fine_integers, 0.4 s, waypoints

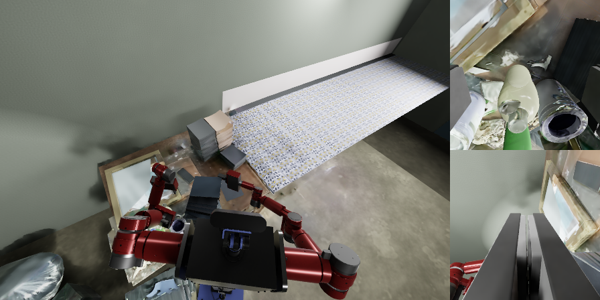R 514 102 302, 34 93 -14, -15 -10 -98, 1. L 377 431 268, 0 -3 -100, -1 -100 3, 78. Camera -125 34 1370, 63 4 -77, 11 -99 3
51432,10170,30152,-16734,3886,-1806,136,37677,43057,26773,31160,-113,-5,7800

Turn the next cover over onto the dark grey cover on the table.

52634,8274,31555,-14891,8608,2487,0,37677,43057,26773,31160,-113,-5,7683
